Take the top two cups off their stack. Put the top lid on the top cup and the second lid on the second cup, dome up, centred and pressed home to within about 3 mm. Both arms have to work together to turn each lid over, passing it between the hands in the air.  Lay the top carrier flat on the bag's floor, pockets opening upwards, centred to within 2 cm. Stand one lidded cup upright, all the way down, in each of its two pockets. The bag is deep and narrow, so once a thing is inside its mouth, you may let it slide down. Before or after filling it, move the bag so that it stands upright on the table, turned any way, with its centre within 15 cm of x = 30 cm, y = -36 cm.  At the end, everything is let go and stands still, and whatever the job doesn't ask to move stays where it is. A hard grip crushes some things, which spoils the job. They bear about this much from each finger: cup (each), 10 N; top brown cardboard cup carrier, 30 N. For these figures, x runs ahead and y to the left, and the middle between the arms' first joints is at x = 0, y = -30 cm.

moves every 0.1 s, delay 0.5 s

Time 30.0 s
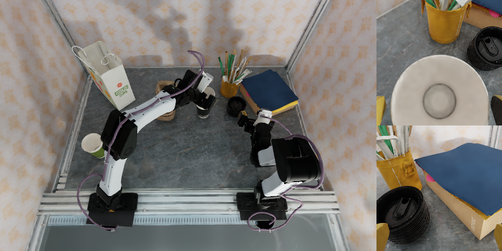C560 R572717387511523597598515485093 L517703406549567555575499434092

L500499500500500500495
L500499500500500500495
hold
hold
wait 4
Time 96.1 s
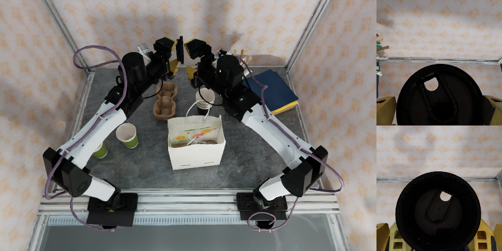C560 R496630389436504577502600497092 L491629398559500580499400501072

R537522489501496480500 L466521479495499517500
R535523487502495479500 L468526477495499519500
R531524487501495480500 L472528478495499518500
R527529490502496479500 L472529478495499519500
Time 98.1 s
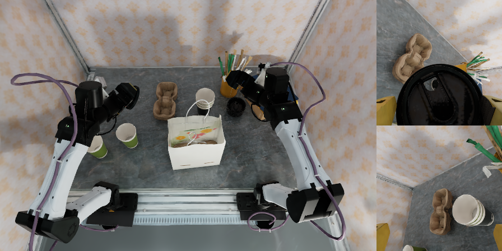C560 R541660386453540579571570507092 L444660372529551581567429521072

R526517504509502481500 L466526482496495518500
R523520506508501481500 L465527482496495518500
R519523507507500482500 L465528482496495517500
R516522507506500483500 L468527483496496516500
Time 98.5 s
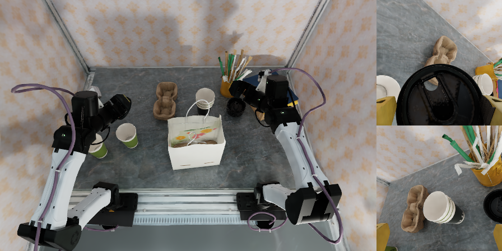C560 R548671385461548579583556506092 L435668366517558580578443526072

R513528509504500484500 L468527483496496516500
R510533511503500484500 L468527483497497516500
R508535511501499486500 L469526484497497515500
R507538511500499486500 L470524484498497516500
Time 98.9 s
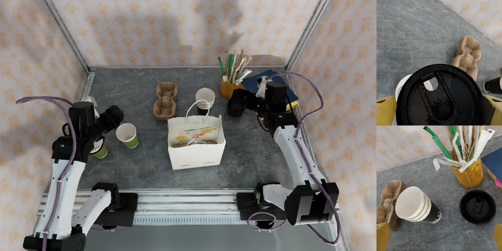C560 R553681386469552580591541508092 L425676360505562578585456530072

R503535511501498486500 L472523485498498516500
R501533510501498486500 L473521487499499515500
R502530509501498487500 L474517490499499514500
R503525509501498489500 L479511494501500512500
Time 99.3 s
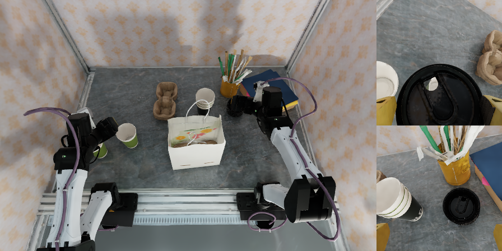C560 R556691387476556579596528509092 L416686354493566575589469535072

R503521508502499491500 L484506498502501510500
R502518506502499492500 L488503501503502508500
R501515504501499493500 L490501502504502507500
R502511504501499494500 L493499503504502506500
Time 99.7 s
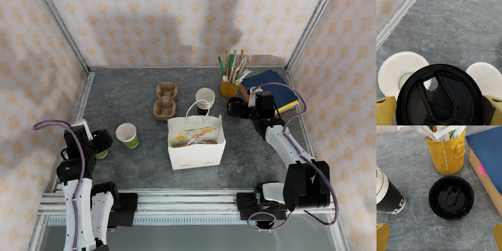C560 R557704389481562576598516511092 L407696347481567572590483539072

R502510503501500495500 L494497504504502505500
R502510502501500495500 L494496504504502505500
R501512502501500495500 L493497504504501504500
R501513501500499495500 L493498503504501504500
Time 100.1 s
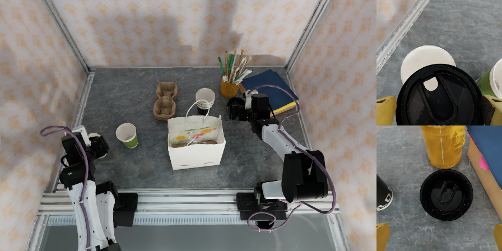C560 R557711391484564575599509513092 L401701344474568569591493541072

R501512501500500496500 L494497504505501504500
R502508501500500497500 L496495505505501503500
R501506500 L498493506505501502500
R501505500 L498492507505501502500
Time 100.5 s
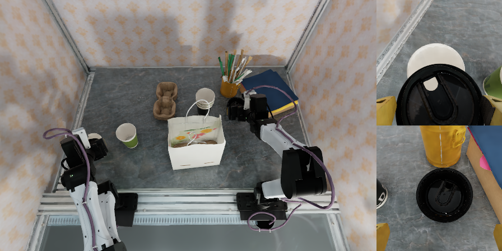C560 R557713392486565575599505514092 L399703343472567568591497541072

R501504500 L498492507505500501500
R501504499 L498492507505500501500
R501504499 L498492506505500501500
R501504499 L499494505504500501500
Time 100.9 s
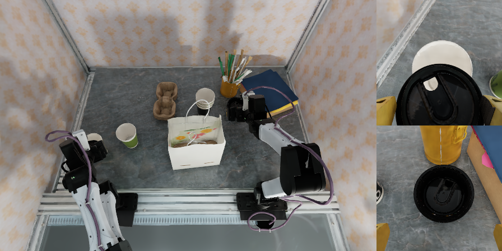C560 R557715392487565574599503514092 L398705342470567568591499541072

R501503499 L499496504
L500498502
hold
hold
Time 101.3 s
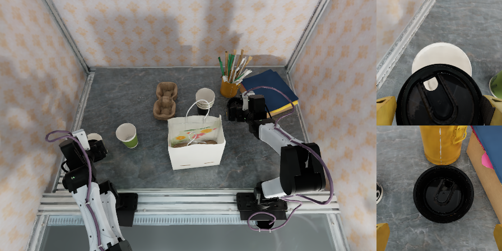C560 R557716392488565575599503514092 L398704343470566569592500540072

hold
hold
L498501504
L496501509
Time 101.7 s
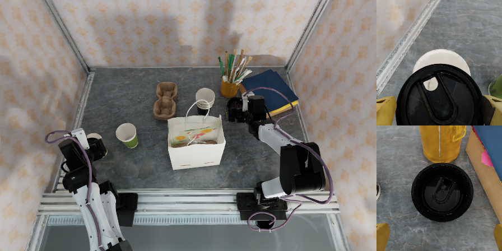C560 R558716392488565575599501514092 L397703344469563571592500540072

L494502516
L492505519500500499500
L491505519
L491502515
L493501514
L495502512
L495505510
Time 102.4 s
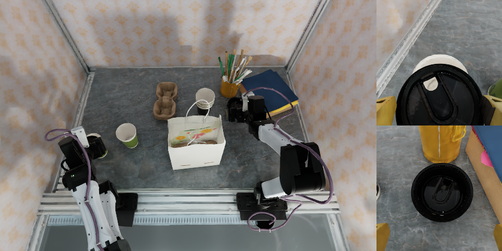C560 R558716392489565575599501514092 L397703346470563572592499539072

L495506509
L496506507
L496506506
L497506504
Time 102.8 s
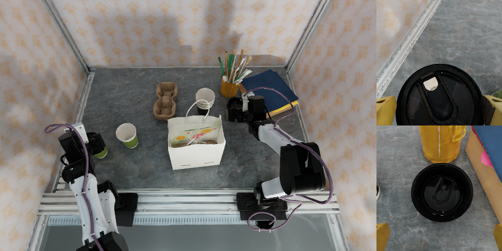C560 R558716392489565575599501514092 L395704351470562572592499539072

L497505503
L498505502
L498504501
L498504501
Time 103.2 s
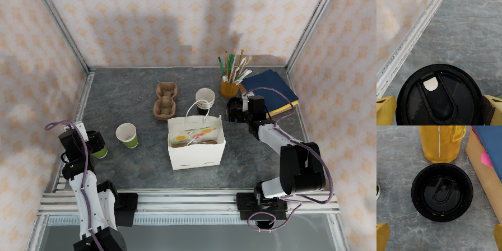C560 R558716392489565575599501514092 L394705353470562573592499539072

L498504500
L498504500
L498503500
L499502500
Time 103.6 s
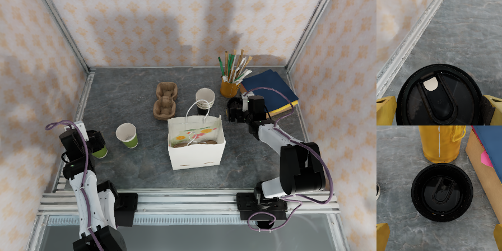C560 R558716392489565575599501514092 L394705354470561573592498539072

hold
hold
L498500499
L498500499
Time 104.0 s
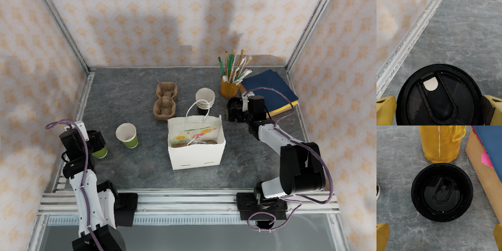C560 R558716392489565575599501514092 L394706354471562573592498539072

hold
hold
hold
hold
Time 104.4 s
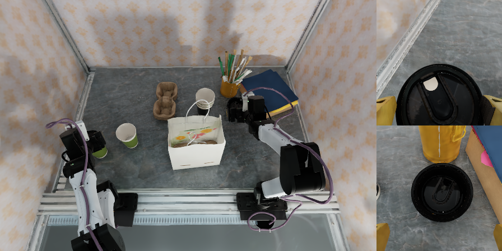C560 R558716392489565575599501514092 L394707354471563572592498539072

L499502500
L499505499
L500507499
L500508499
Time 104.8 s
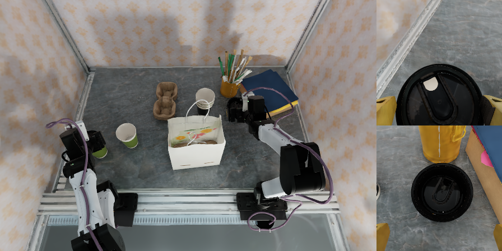C560 R558716392489565575599501514092 L394707354470563572592498539072

L500506500
L499505501
L499504501
L499504501
L501508498
L502511495498500500500
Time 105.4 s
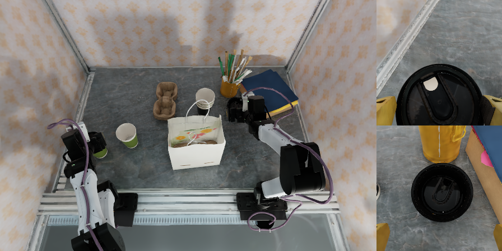C560 R558716392489565575599501514092 L394709354471564571592498539072

L503513493496500499500
L504516491494500498500
L504518489493500497500
L505520488492500497500
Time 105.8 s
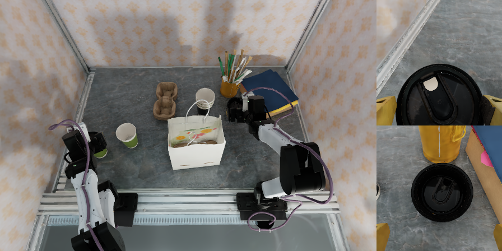C560 R558716392489565575599501514092 L393710355470562573592498539072

L506522487491500496500
L506520488492501496500
L505518488492500497500
L506518488492501496500
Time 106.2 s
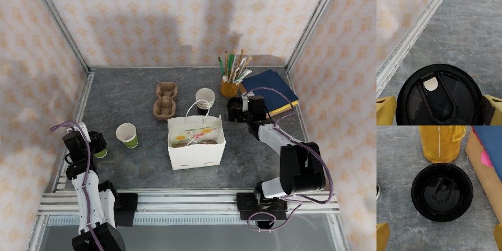C560 R558716392489565575599501514092 L393710355469561573592499540072

L506518488492501496500
L506518488492501496500
L506518489492501496500
L506517489492501496500
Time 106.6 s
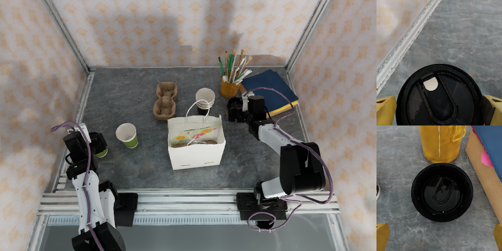C560 R558716392489565575599501514092 L393712355469561573592499540072

L506517489492501496500
L506517489492500497500
L505516489493500497500
L503506495496500499500
L502497500500501500500
L501489500
L502482500
L501470500
L500458501
L498460505504500502500
L496462510507500504500
L495468512509500504500
L495467514510500505500
L494464516512500506500
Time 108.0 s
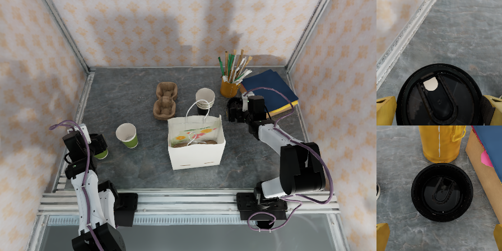C560 R558716392489565575599501514092 L394711352471566569592498540072

L493463517512500506500
L493466516512500505500
L494474514510500504500
L496483511507500503500
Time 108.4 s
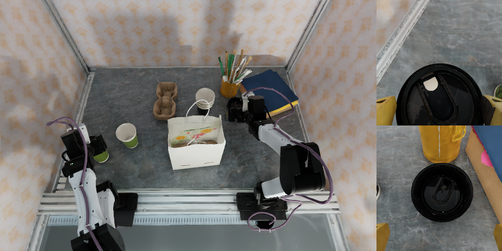C560 R558716392489565575599501514092 L395711350473571566592498540072

L498489508505500503500
L497492506504500502500
L498495504
L498498501
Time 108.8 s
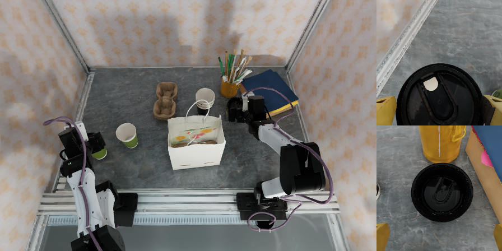C560 R558716392489565575599501514092 L394705352471567569592498540072

hold
hold
hold
R500504502502500500500 L505494499500501500500
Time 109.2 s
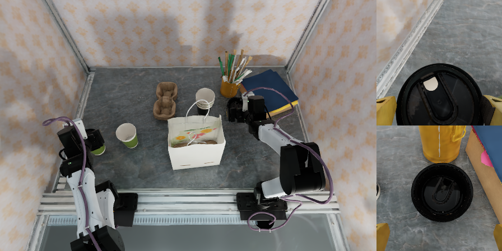C560 R558716392489565575599501514092 L394702354470563572592499539072

R499508504503500499500 L509487498500503500500
R499514509506500499500 L516476497500504500500
R498515515509500499500 L523471493499505499500
R498515518511500499500 L525475490497505498500
R498508520511500499500 L524478486495504497500
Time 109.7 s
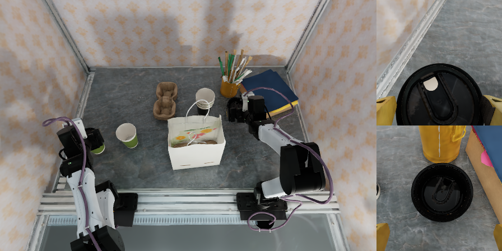C560 R558717392489566575599501514092 L394701354470562573592499539072

R499500523512500499500 L523481484494504497500
R499497523512501499500 L524479483494504497500
R500496518510501498500 L517490484493502498500
R500497515507501498500 L516492485492501498500
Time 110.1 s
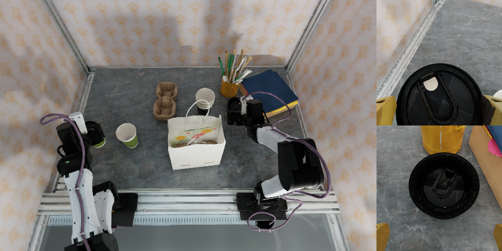C560 R557723392488565575599501515092 L399690357474557578595499533072

R500496515506501498500 L516492486491502498500
R501497515505500498500 L520485487492503499500
R501496514504500499500 L512490488493501499500
R500493515505500499500 L514493487492501500500
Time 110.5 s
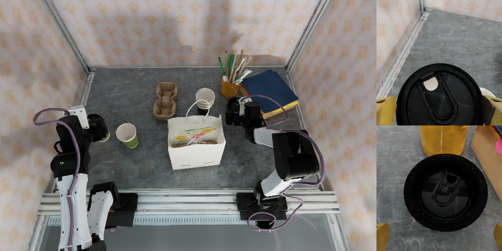C560 R557727395488561579599501515092 L407677356481553583597497524072

R500491516505500499500 L515493486492502501500
R500490517505500499500 L523487487493505501500
R500489517505500499500 L512493488493502501500
R500488517506500499500 L511496488493501502500
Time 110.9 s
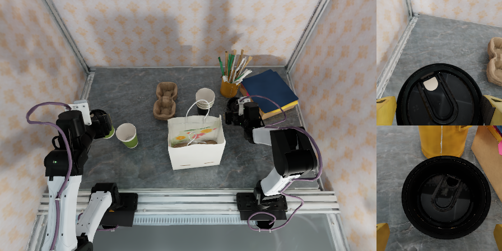C560 R556728397488560579599500515092 L415667355489553584599495516072

R500490516505501499500 L515497488493503503500
R500490515505501499500 L525491488495507503500
R500490515505501499500 L514496490495503503500
R500490513505500499500 L511496491495502504500
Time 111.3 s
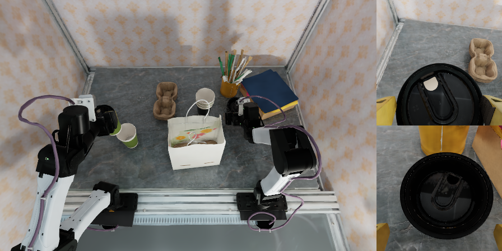C560 R556729397488560579599500515092 L424658354498552585600494506072

R500492509504500500500 L513495491496503505500
R501496504 L522489491497507505500
R501499502 L514495493496504505500
L512496494497503506500
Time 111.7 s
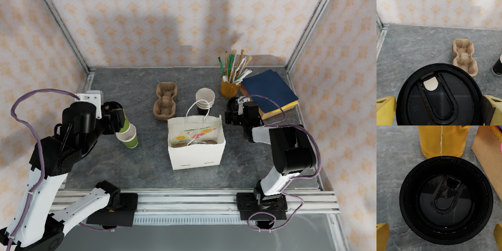C560 R556728398489559580599499515092 L434651352508552585600492495072

L515495493497505507500
L523490491498508507500
L514495494498504506500
L515501494497503507500
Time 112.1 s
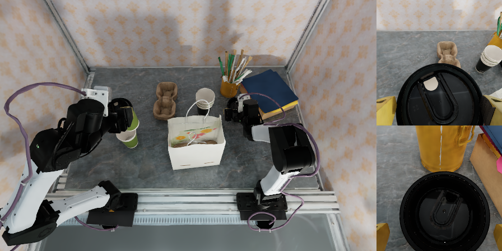C560 R556726401489556582599499515092 L444644350518550585598491485072

L519504493497504508500
L527500491498506507500
L516505494498503507500
L516509495497502508500
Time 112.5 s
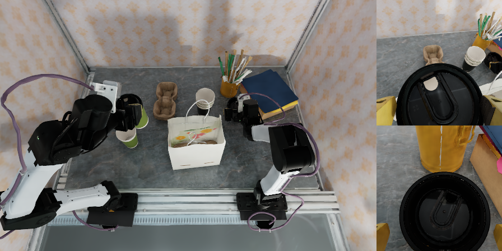C560 R556726401489556582599498515092 L453638349527549583596490475072

L521512494497502509500
L529508491498504507500
L520511494498502507500
L519512496499501508500
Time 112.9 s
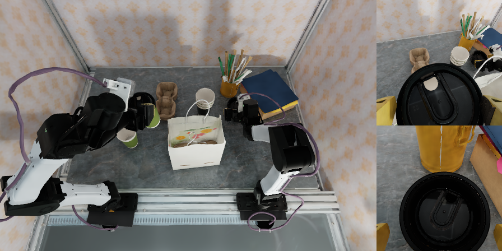C560 R556726401489556582599498515092 L464634347534549580594491466072

L522509495499502507500
L531507493500504506500
L522509496499502507500
L523510497500501507500
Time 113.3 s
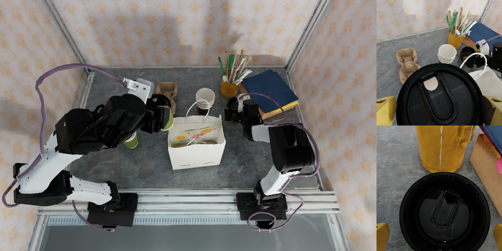C560 R556726401489556582599498515092 L476634345539551577591492459072

L527507498500501506500
L533508497500502506500
L524510499500501506500
L524513500501499507500
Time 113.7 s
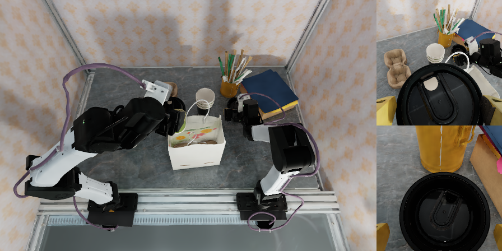C560 R556726401489556582599498515092 L487635343542552574589493454072

L527511501501498506500
L535510502502498505500
L523514503501498507500
L518525505500498509500
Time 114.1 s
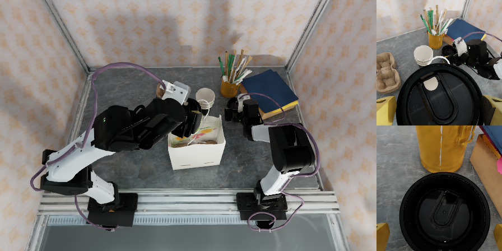C560 R556726401489556582599498515092 L499635342545552572587493450072

L516530507500497508500
L517530507500497507500
L516542509500497508500
L513551511499497509500
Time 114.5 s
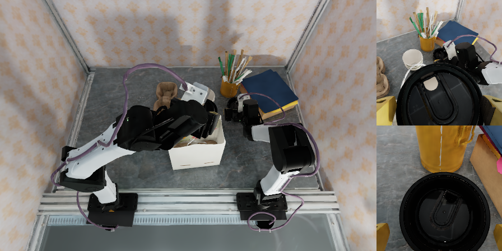C560 R556726401489556582599498515092 L510635342547551572586494449072

L508552511499498508500
L502529508500498503500
L496517507
L492509506
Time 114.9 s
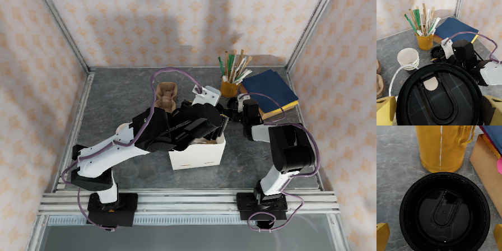C560 R556726401489556582599498515092 L516640342545553572586496449072

L490513506
L491513507500499501500
L491512506
L491511505
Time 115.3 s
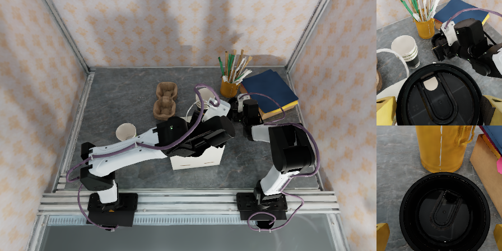C560 R556726401489556582599498515092 L521657344539559571586503450072

L490511503
L489509503
L489510503
L488510503
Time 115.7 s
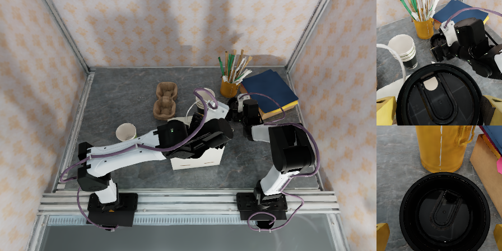C560 R556726401489556582599498515092 L522660345540557571587501450072

L489507502
L489505502
L489503501
L489503501500500503500
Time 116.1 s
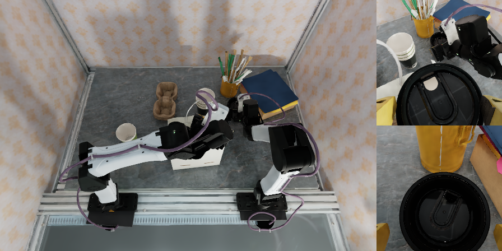C560 R556726401489556582599498515092 L522664346540557572587501451072

L488504501500500504500
L488504501500500504500
L489503501500500503500
L492503501500500503500
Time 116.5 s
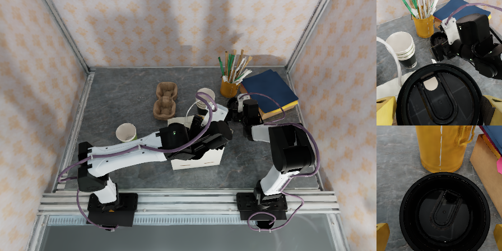C560 R556726401489556582599498515092 L522665346540557572587500451072

L495503500
L498504499
L498504499
L498504500
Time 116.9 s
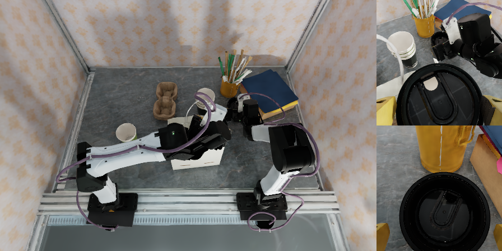C560 R556726401489556582599498515092 L521665346540557572587500451072

L498504499
L498504500
L499503500
L500503500
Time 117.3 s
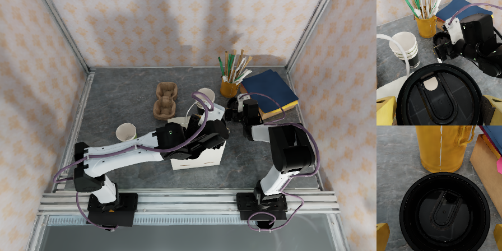C560 R556726401489556582599498515092 L520665346540557572587501451072

hold
hold
hold
L501504501499500500500
L501506502
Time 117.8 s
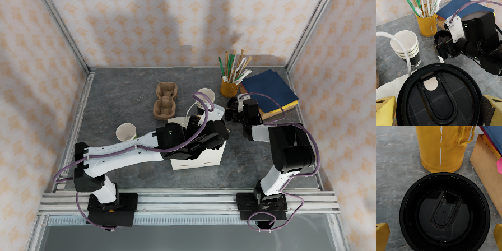C560 R556726401489556582599498515092 L519665346539558572587502451072

L501510504498500500500
L503512505497501499500
L504508504498501498500
L507505503499501496500
L509500502500501494500
L509500502500501493500
L509498503500500493500
